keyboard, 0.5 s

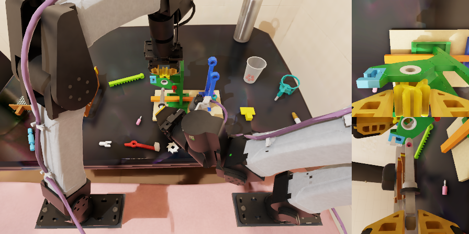R -35 413 295, -59 26 76, 39 92 -2, 8. L -33 393 444, 0 99 15, 100 0 0, 30. Camera 547, 0 82 57, 100 0 0

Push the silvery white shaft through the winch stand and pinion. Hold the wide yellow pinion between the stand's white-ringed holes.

R> x8 L> a1 f12 s1 x30
